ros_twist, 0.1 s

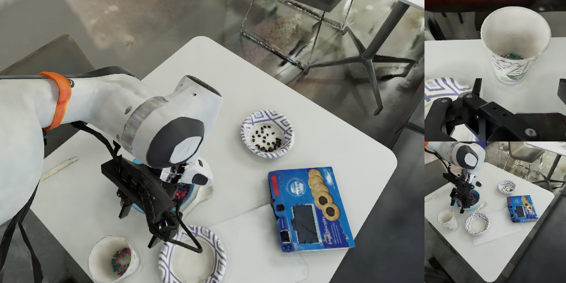R 448 -14 104, -71 -4 -70, 1 100 -6, 89. Camera 481 -197 702, 35 30 -89, 65 -76 0

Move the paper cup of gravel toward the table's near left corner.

twist: {linear: {x: 0.003, y: -0.004, z: -0.026}, angular: {x: 0.06, y: 0.11, z: 0.01}}
gripper: {position: 0.089}
